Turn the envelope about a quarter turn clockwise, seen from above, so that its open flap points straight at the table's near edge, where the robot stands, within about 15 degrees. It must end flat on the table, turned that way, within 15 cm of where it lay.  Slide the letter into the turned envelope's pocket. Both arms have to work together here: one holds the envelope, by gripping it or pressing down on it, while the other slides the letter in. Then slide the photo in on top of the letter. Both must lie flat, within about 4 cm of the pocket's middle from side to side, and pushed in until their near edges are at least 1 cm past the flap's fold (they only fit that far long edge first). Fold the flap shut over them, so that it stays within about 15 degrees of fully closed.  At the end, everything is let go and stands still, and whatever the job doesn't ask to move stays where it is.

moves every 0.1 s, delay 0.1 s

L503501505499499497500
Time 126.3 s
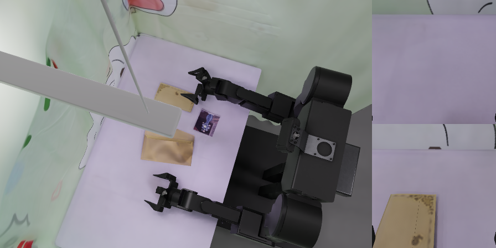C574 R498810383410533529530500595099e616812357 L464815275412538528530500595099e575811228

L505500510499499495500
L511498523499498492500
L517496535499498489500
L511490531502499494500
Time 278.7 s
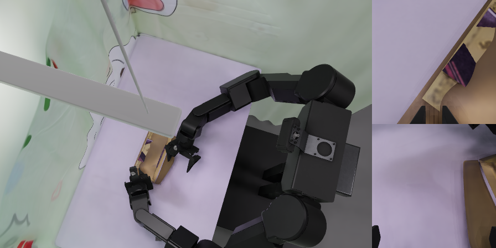C574 R491817296470559425417524551090e563792383 L450828294481563575597500524013e511773209

R472491516510499509500 L501506498
R466496522512499509500 L501506498
R466505525513500507500 L501506498
R478511519510501503500 L501506498
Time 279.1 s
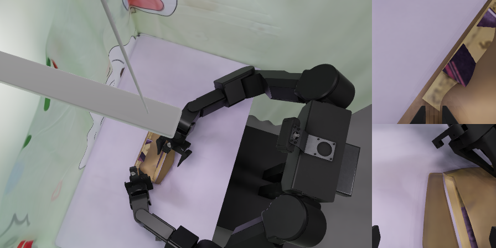C574 R479812303462564433414503552090e557786385 L450828294481563575597500524013e511773209

R480512517510501503500 L501506498
R480512516511499504500 L501506498
R479509516510500504500 L501506498
R482511513511501504500 L501506498
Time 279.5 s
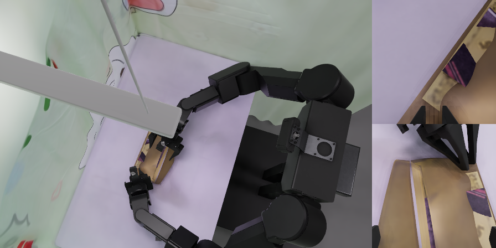C574 R471813310457569442415489551090e552781386 L450828294481563575597500524013e511773209

R489516507511500503500 L501506498
R494516503508499502500 L501506498
R497514500507500501500 L501506498
R498513498507500501500 L501506498
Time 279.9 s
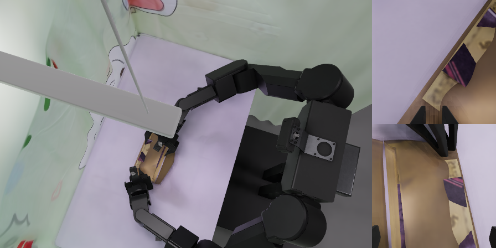C574 R468817314453574451415478549090e550779386 L450828294481563575597500524013e511773209

R500512494506499501500 L501506498
R500511493505500501500 L501506498
R500509494503500501500 L501506498
R501510493504499501500 L502506498
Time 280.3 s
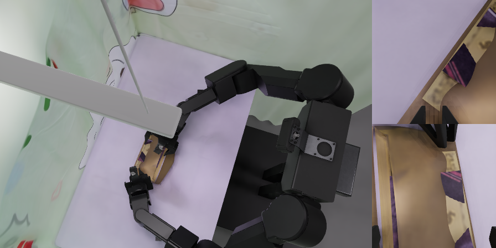C574 R467820314451576457416473547090e549779385 L450828294481563575597500524013e511773209

R501512493505499501500 L501506498
R502509491 L502506498
R502506492 L501506498
R502506495 L501506498
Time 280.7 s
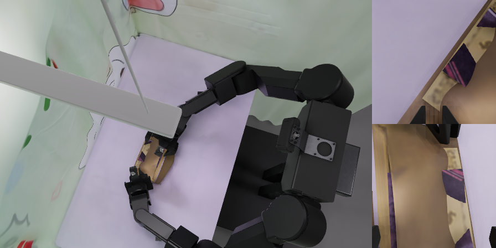C574 R467822313450576459416469545090e549779384 L450828294481563575597500524013e511773209

R502506495 L501506497
R502506495 L501506498
R502506495 L502506498
R501505496 L501506498
R500504498 L502506498
R500503500 L502506498
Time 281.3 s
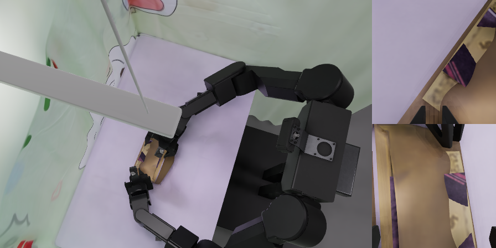C574 R467822312450577459416469545090e548779384 L450828294481563575597500524013e511773209

R501502500 L502506498
L502506498
L502506498
L502506498
L502506498
R501502499 L502506498
R500504500501500501500 L502506498
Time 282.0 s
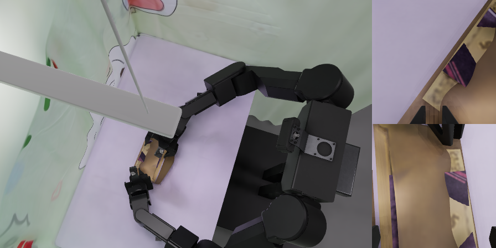C574 R467823312450577460416469545090e548779384 L450828294481563575597500524013e511773209

R499507500 L502506498
R500509500501500501500 L502506498
R499510501501500502500 L502506498
R500509501 L501506498
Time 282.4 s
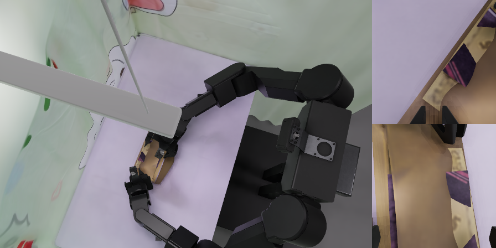C574 R467825312448576461417466544090e549780383 L450828294481563575597500524013e511773209

R501508502501501500500 L501506498
R500506502501501501500 L502506498
R500504501501500501500 L502506498
R500503501501500501500 L502506498
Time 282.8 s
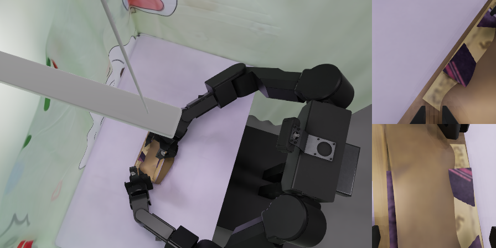C574 R467827312447575462418464544090e549780383 L450828294481563575597500524013e511773209

R499502501502500502500 L502506498
R498502502502500503500 L502506498
R497501503 L502506498
R496501504502501501500 L502506498
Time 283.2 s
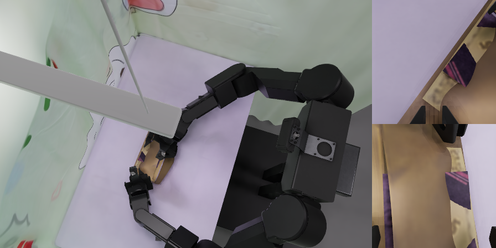C574 R466826312444574462419461544090e549780382 L450828294481563575597500524013e511773209

R495502505 L502506498
R493501505 L502506498
R493502507 L502506498
R494503507 L502506498
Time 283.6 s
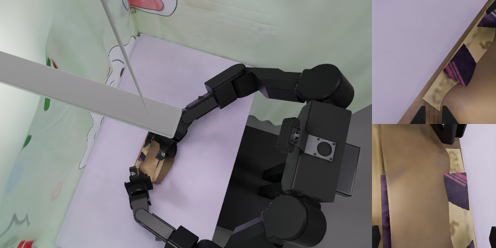C574 R465826312444574462419460543090e549780382 L450828294481563575597500524013e511773209

R495504508 L502506498
R496503508 L502506498
R496503508 L502506498
R496503507 L502506498
R496503508 L502506498
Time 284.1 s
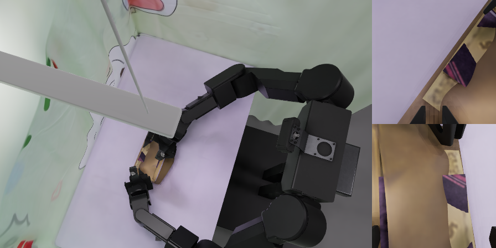C574 R464826311444573462419460543090e548780382 L450828294481563575597500524013e511773209

R497503507 L502506498
R497503507 L502506498
R497503507 L502506498
R498503507 L502506498
R498503507 L502506498
R498503507 L502506497
R498502505 L502506498
R499502505 L502506498
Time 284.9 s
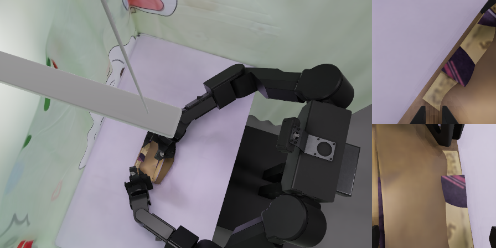C574 R464826312444573462419460543090e548780382 L450828294481563575597500524013e511773209

R499502505 L502506498
R499502505 L502506498
R499502504 L502506498
R499502504 L502506498
R499502503 L502506498
R499502503 L502506498
R499502504 L502506498
R499502504 L502506498
R499502504 L502506498
R499502503 L502506498
R499502503 L502506498
R499502503 L502506498
R499502504501500501500 L502506498
R499501504 L502506498
R500501503502501502500 L502506498
R500500503502501502500 L502506498
R501499502502500503500 L503506498
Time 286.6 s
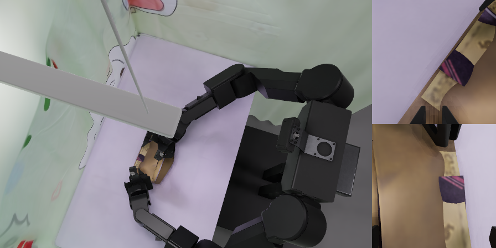C574 R463826312442573463420458543090e547780382 L449828294480563575597501525013e511773209

R501498502502500504500 L503506498
R502498502502500503500 L503506498
R503499501 L503506498
R503499501 L504506498
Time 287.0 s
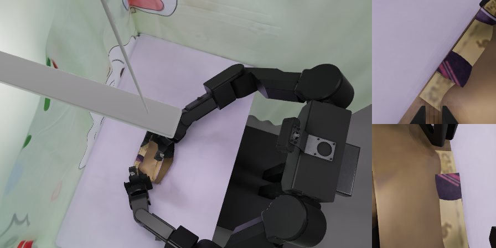C574 R462826312439572465422454542090e547780382 L449828294480563575597501525013e511773209

R503499501 L504506498
R503499501 L504506498
R503499501 L504506498
R503500502 L503506498
R502500501 L503506498
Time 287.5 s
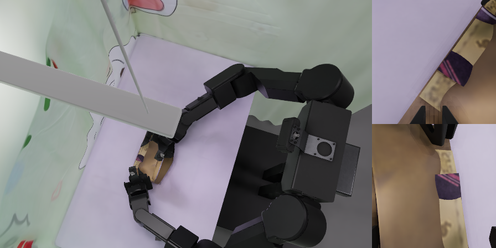C574 R463825313439571466422454542090e548780382 L449828294480563575597501525013e511773209

L503506498
L503506498
L503506498
L503506498
L503506498
L503506498
L503506498
R503500499499499498500 L503506498
R505500498497499496500 L503506498
R507496497494498492500 L503506498
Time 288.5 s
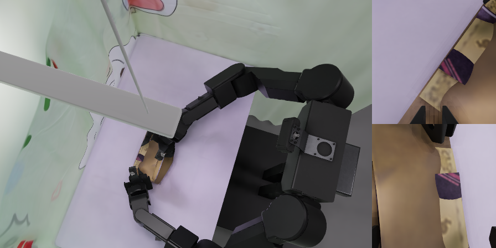C574 R463826313441572465421456543090e548780383 L449828294480563575597501525013e511773209

R508490495492497491500 L503506498
R503478495491498494489 L503506498
R499467495490499497489 L503506498
R505465490491498504487 L503506498
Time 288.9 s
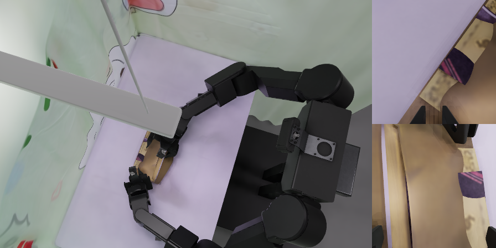C574 R469824312452575455415472544078e550780385 L449828294480563575597501525013e511773209

R510464485493497509493 L503506498
R524474481496496510495 L503506498
R533485479498496511500 L504506498
R525490483498496507500 L503506498
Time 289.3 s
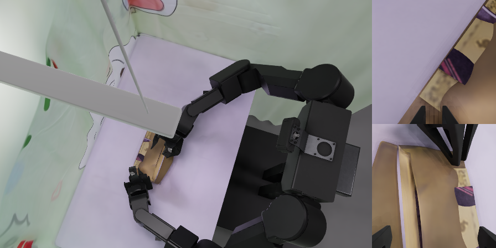C574 R476816308444567451418464544071e555782387 L449828294480563575597501525013e511773209

R517495486498497504500 L503505498
R512499488499498505500 L503506498
R509508491499498504500 L503506498
R507519492 L503506498
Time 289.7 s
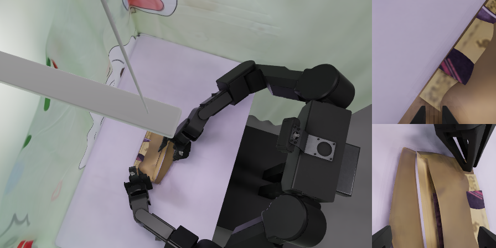C574 R482818305442563448419460542071e560786388 L449828294480563575597501525013e511773209

R494513499 L503506498
R486508504 L503506498
R483501503e491497494 L504506498
R480495503 L503506498
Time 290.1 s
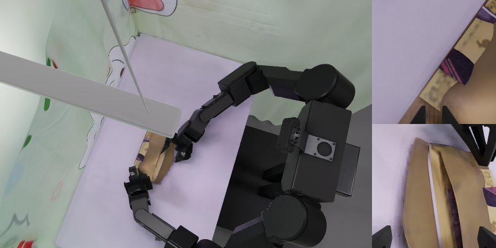C574 R481823307443565449418461542071e561787388 L449828294480563575597501525013e511773209

R477486502 L503506498
R476481500 L503506498
R477480500 L503506498
R478483500 L503506498
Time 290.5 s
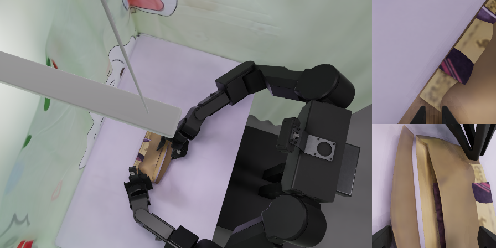C574 R475821309443565450418460541071e558784388 L449828294480563575597501525013e511773209

R477485500 L503506498
R476486500 L503506498
R476489500 L503506498
R476492500 L503506498
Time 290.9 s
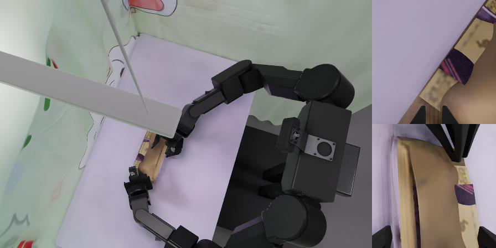C574 R470819311443565450418460541071e555782387 L449828294480563575597501525013e511773209

R477495500 L503506498
R477496501 L503506498
R479499500 L503506498
R482500499 L503506498
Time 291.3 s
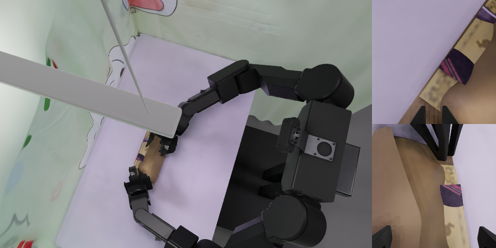C574 R465821313442564449419461543071e551780386 L449828294480563575597501525013e511773209

R486498497 L503506498
R488498496 L503506498
R489498495 L503505498
R490498495 L503505498
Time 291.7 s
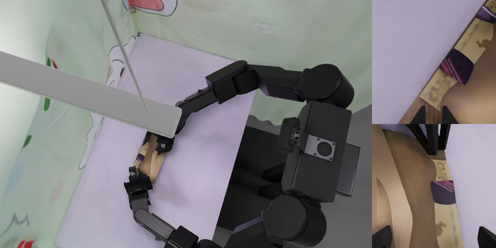C574 R462823314442564449419461543071e550779385 L449828294480563575597501525013e511773209

R491500495 L503505498
R491502495 L503506498
R493502495 L503506498
R494503495 L503506498
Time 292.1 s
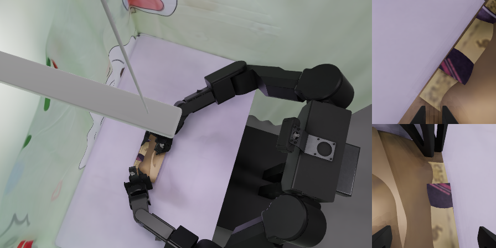C574 R461823314442563448419460543071e549779385 L449828294480563575597501525013e511773209

R495504495 L503506498
R495504496 L503506498
R496503497 L503506498
R496502496 L503506498
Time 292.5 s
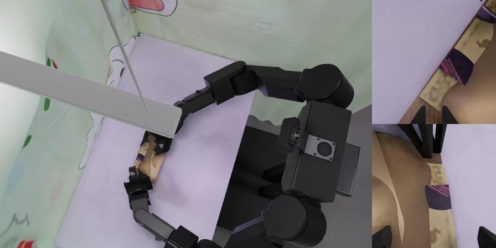C574 R460823313442562448419460543071e548779384 L449828294480563575597501525013e511773209

R496502497 L503506498
R496502497 L503506498
R497502497 L503506498
R498501497 L503506498
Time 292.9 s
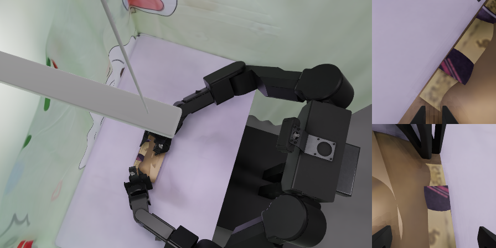C574 R459823313442562448419460543071e548778384 L449828294480563575597501525013e511773209

R499502498 L503506498
R499501498 L503506498
R499501498 L503506498
R499501498 L503506498
R499501498 L503506498
R500501498 L504506498
R500501498 L503506498
R500501498 L503506498
L503505498
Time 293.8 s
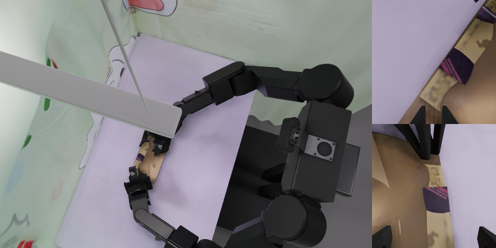C574 R459823313442563448419460542071e547778383 L449828294480563575597501525013e511773209

L503506498
L503506498
L503505498
R500500499 L503506498
R500499499 L503506498
R500496499 L503506498
R500492499 L503506498
R500485499 L503505498
R500477500 L503504498
R504472501496503501500 L503502498
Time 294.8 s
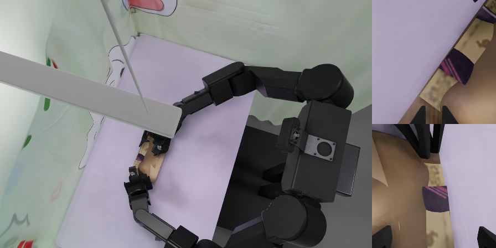C574 R460823313443566451418461542071e548779384 L449828294480563575597501525013e511773209

R508468502493506501500 L502500498
R516471508490511500500 L502498498
R524481511488514497500 L501495498
R528483510487514497500 L501490498
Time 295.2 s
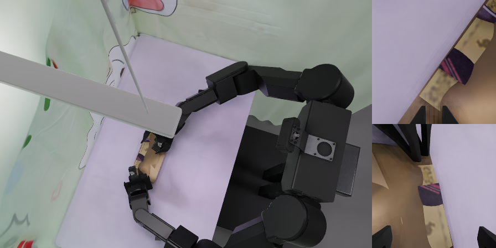C574 R464817316439565455424469557071e554783385 L449828294481564574597500525013e511773209

R526480511488515498500 L501483498
R524475512487515499500 L504476498502499501506
R525476511487515499500 L505469497502497502506
R525478513488515498500 L513462496501494503527
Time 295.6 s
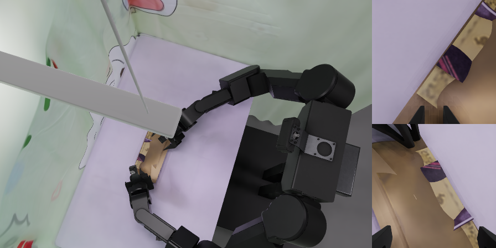C574 R473815321433564461439483578071e568792386 L452828293482569570596497528017e513774206

R526478512488515498500 L517453498502491504524
R524477515489516500500 L525450501503491504538
R523478517490516501500 L528451502503491503526
R521479523493516505510 L527449503503491504539
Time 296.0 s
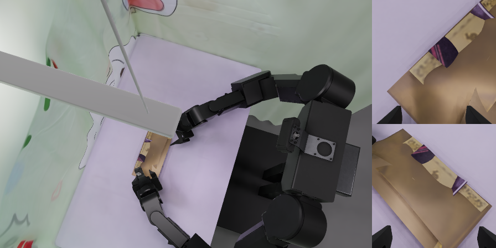C574 R483813326430564469459499591071e580799384 L460819289470573562589498545063e521776198

R517480530496518508510e537514493 L526449501503491504526
R517482533497518508514e536512492 L520456502503494504525
R515483529497516508510 L514463503503497505512
R510482520498511507506 L505471502503498505507
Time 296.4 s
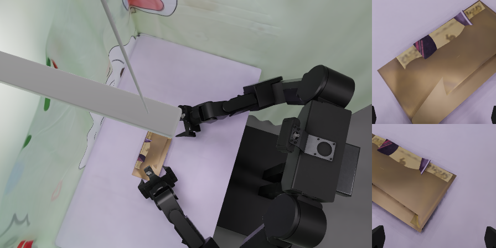C574 R489812338420559487483499599087e592803381 L469810289464574557583498556098e526777194

R508482517498509506510 L501476501503500504500
R506482518499509506509 L497480500503500504500
R507484516498508506505 L495481499503500504500
R506485512498507506500 L495481499503500504500
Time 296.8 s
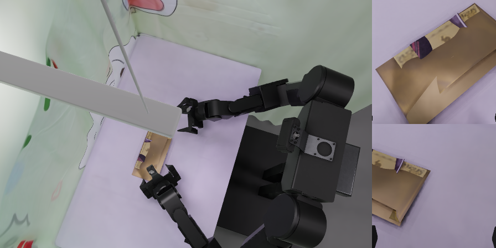C574 R491810345417556496495499600095e597805379 L470809289464574557583498556099e527778194

R505485511499506505500 L495482499503500504500
R503485506498503505500 L497486500502500503500
R502484506498503505505 L499491501
R503485508498505505505 L499494501
